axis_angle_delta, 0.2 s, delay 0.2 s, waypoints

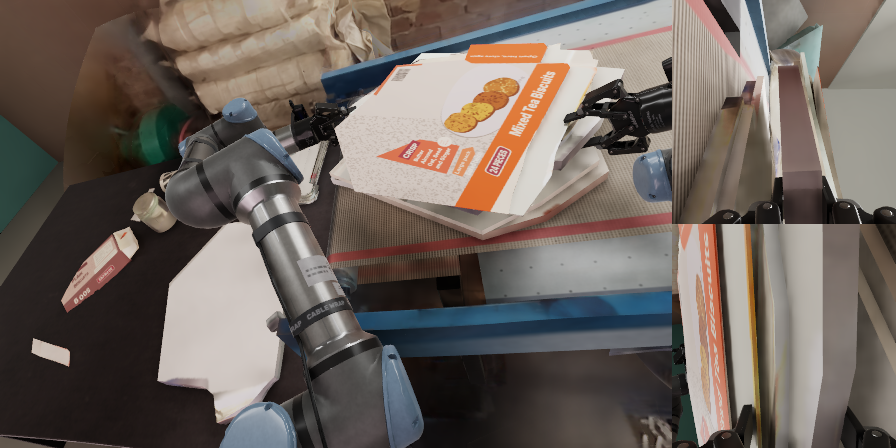R 656 -76 294, 25 85 -47, -22 -42 -88, 61. L 805 424 285, 38 -92 0, 0 0 100, 26. Camera -7 5 899, 53 44 -73, 26 -90 -35

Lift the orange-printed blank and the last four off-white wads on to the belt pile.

right position: 0.2 -0.4 -0.5; rotation: -0.01 0.06 -1.00 0.3; gripper: 2.6
left position: 0.4 -0.7 -0.6; rotation: 0.01 0.09 1.00 0.4; gripper: 0.0
